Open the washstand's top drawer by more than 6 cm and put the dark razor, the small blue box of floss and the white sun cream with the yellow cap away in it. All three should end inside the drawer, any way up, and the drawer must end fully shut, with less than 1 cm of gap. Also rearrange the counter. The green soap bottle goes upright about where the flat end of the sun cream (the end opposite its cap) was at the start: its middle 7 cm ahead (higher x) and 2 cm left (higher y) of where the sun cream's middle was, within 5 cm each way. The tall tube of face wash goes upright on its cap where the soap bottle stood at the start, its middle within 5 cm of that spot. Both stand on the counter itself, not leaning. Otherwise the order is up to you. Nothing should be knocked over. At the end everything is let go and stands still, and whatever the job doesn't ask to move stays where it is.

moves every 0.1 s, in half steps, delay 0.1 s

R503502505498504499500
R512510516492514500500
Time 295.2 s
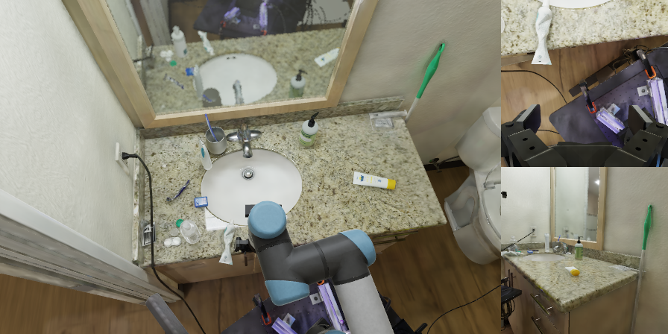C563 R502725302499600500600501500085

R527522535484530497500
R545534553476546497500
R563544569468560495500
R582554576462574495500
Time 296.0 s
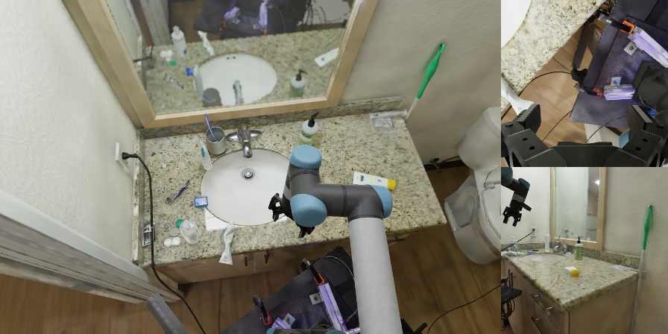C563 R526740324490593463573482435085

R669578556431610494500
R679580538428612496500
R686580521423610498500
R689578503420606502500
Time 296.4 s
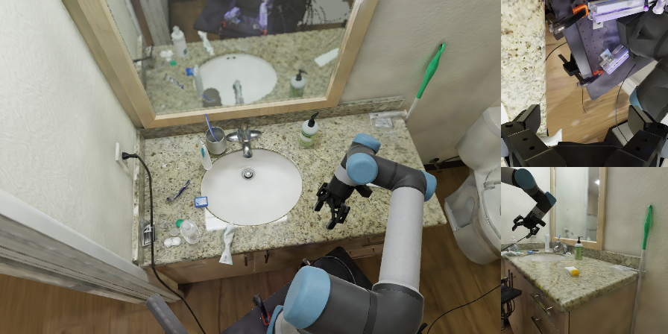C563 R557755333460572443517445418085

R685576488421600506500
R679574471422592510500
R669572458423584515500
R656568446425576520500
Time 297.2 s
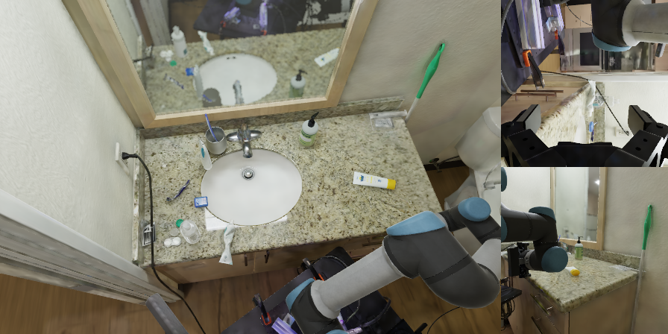C563 R615779320404514476484401505085

R557530461470526518500
R535518475482516511500
R514508487492508506500
R503502497
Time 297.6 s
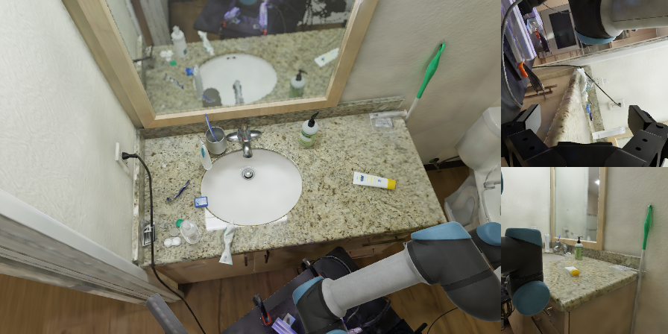C563 R625784314401501489496403524085

hold
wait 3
R513546520506510500500
R542646564521536500500
R566738601535558496500
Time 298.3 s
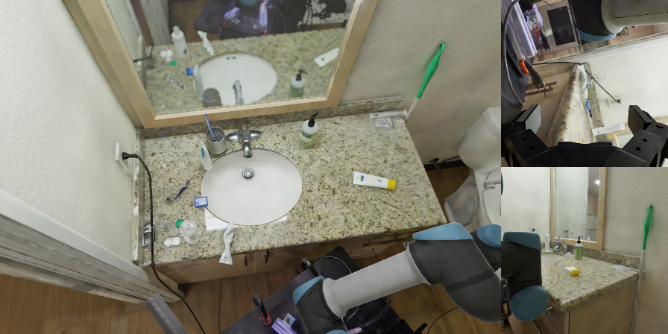C563 R627789316400501494498402522085

R560724593531554494500
R531622549516528496500
R509534513504508499500
hold
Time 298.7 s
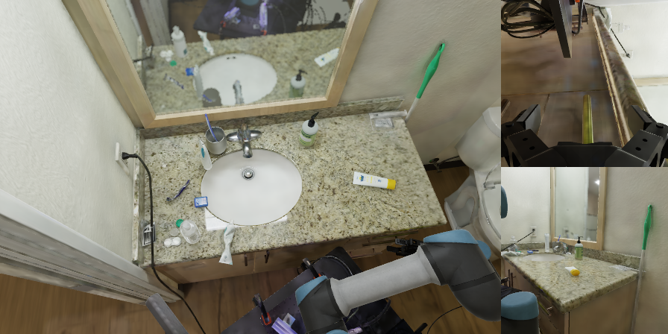C563 R635821329402502521500400507085

hold
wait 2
R498496506502504499480
R497496512502510499480
R497494518502516499465
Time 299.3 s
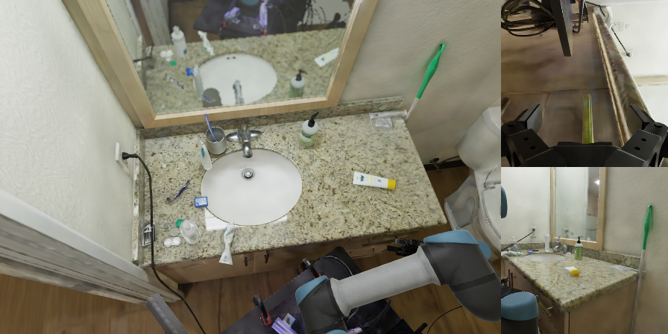C563 R635821330403502523499400506075

R497496518502518501480
R496494520502520501473
R496496520504522499487
R495496524502524499484
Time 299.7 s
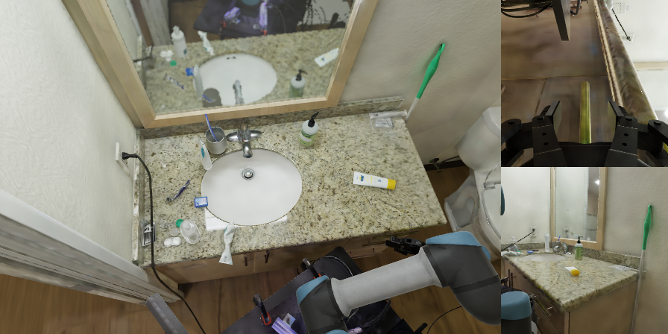C563 R635821333406502534500400505041

R495498524504526499493
R494500519502516501491
R497500512502506501500
R496500505500500500489
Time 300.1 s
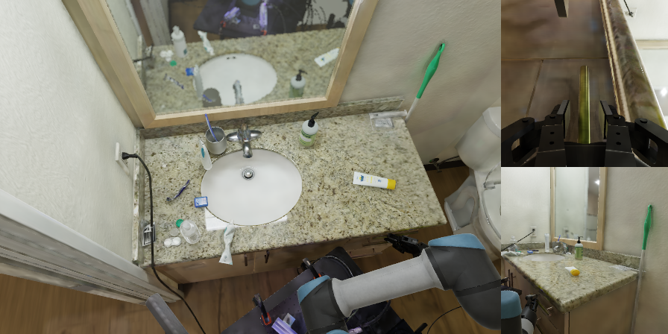C563 R635821337411502546500400503028

R497500503500500500492
R496500501500500500486
R496498501500500500492
R496500501500500500494
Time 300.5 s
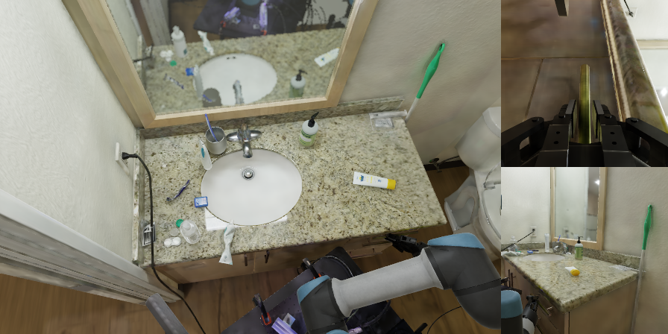C563 R635821337411502546500400503015

hold
R498500491500498500500
R499500483500496500500
R500500477500494500492
R500500477499494502492
